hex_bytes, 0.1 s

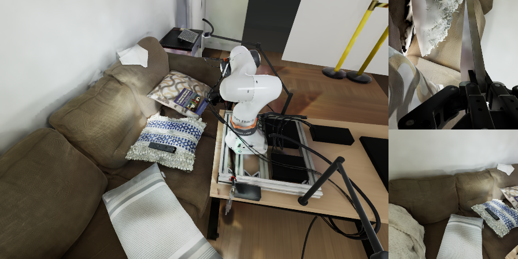R 97 909 1187, -94 2 -34, 7 -96 -26, 11. Camera 1105, 0 71 70, 100 0 0

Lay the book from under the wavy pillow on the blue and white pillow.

83582A89F81286E80DFFD
